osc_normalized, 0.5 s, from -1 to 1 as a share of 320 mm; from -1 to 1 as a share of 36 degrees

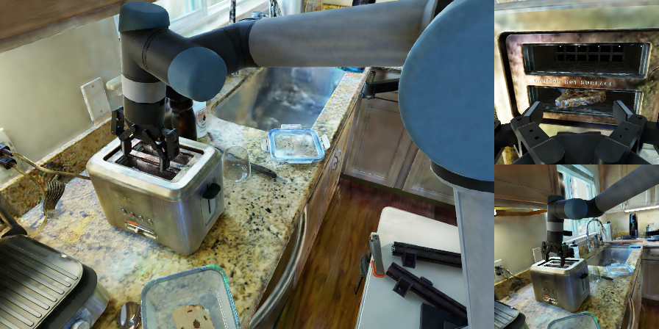R 711 -22 204, 17 8 -98, -98 -4 -17, 85. Camera 279 372 628, 34 -70 -63, -90 -44 0

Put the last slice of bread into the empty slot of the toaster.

[-0.196, 0.163, 0.230, -0.473, -0.005, -0.089, -0.76]
